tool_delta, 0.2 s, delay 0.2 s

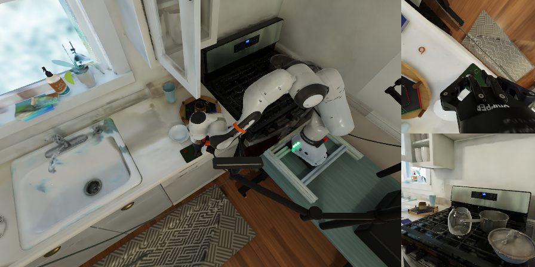R -10 1010 494, 0 100 0, -31 0 -95, 30. Camera 1056, 0 85 53, 100 0 0

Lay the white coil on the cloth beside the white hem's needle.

R490503523500500496499
